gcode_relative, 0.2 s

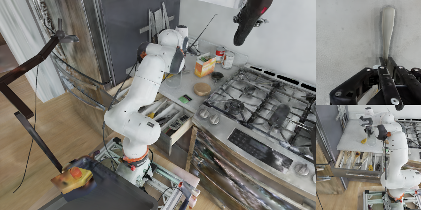R 729 168 18, 1 -1 -100, -56 -83 0, 10. Camera -374 -389 845, 60 41 -69, 56 -83 0

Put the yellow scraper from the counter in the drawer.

G91 G1 X-2.1 Y23.7 Z13.5 A-0.8 B0.5 C-2.2 S0.0
